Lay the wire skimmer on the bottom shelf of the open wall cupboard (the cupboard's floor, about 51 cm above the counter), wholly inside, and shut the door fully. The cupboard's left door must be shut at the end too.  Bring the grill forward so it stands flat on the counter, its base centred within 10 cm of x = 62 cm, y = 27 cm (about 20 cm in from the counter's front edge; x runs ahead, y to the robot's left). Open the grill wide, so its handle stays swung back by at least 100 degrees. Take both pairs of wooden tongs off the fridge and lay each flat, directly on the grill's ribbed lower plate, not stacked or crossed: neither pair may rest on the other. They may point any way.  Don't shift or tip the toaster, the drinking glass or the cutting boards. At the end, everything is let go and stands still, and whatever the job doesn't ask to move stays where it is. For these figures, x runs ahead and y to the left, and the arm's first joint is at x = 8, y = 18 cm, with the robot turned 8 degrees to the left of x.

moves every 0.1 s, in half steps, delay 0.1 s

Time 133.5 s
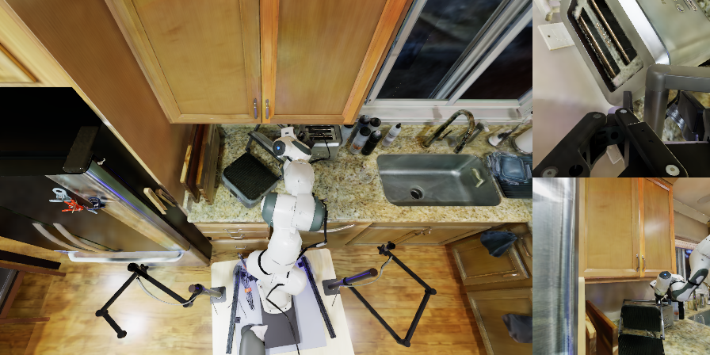C562 R547790463539570560449570451043e521699321

R441420414476494514500
R412414384467484510500
R500500500500500500500
R500500500
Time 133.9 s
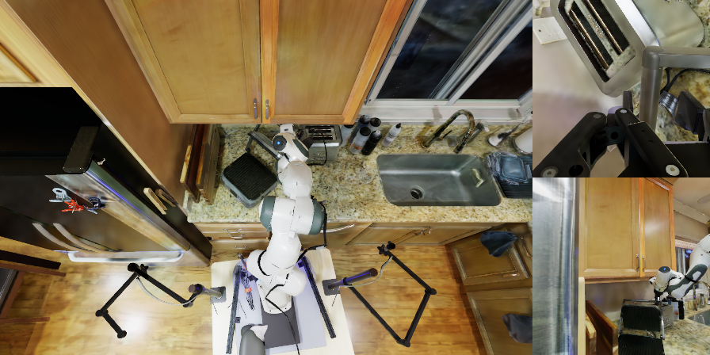C562 R543788460535574558446566448043e520697318

R505498501
R504498502
hold
hold
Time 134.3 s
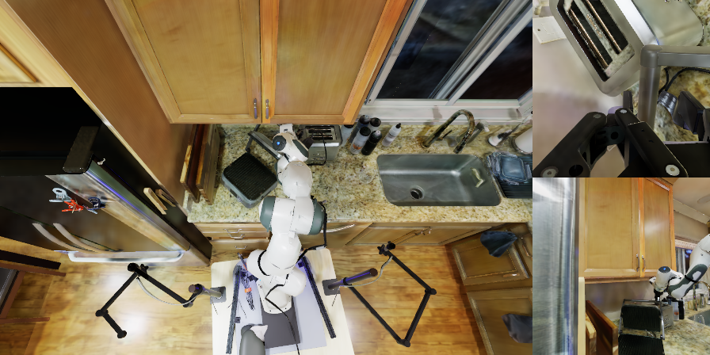C562 R544787460535573558446567448043e519696316

R506492487
R507486473
R509470444
R509454416
R499426383
R488408356
R463406341490494499500
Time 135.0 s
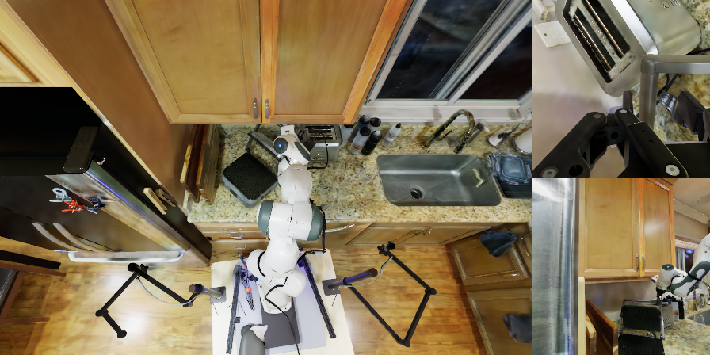C562 R544780452535573559445567450043e515693308

R443410334486488499500
R406426342473478502500
R378440349462468501500
R351452360452460505500
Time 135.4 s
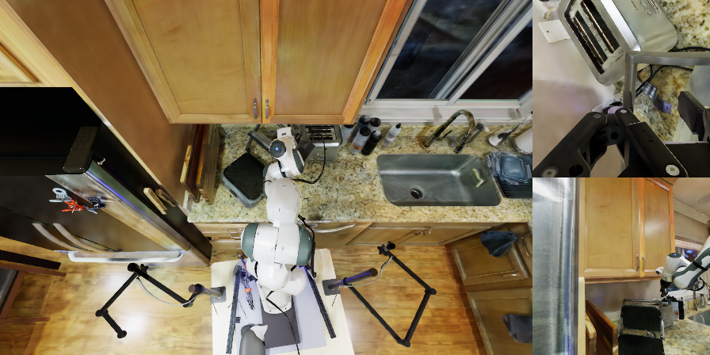C562 R531766433529579554451560437043e506689287

R337458370448454510500
R332462378446450511500
R333460387445448513500
R331458397445446513500
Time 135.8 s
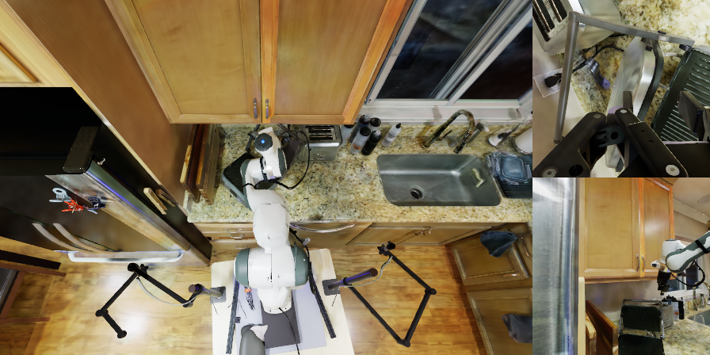C562 R506759416517591537465540415043e504688275

R330456402446446515500
R330456407446446518500
R327456409447446519500
R327458413453452530500
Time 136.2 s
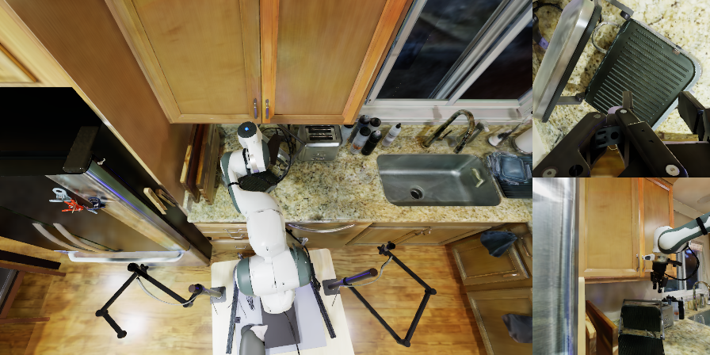C562 R482753402505599516484517403043e505689274

R326462419460458539500
R331466420470468557500
R336466417479476568500
R345466412487484577500
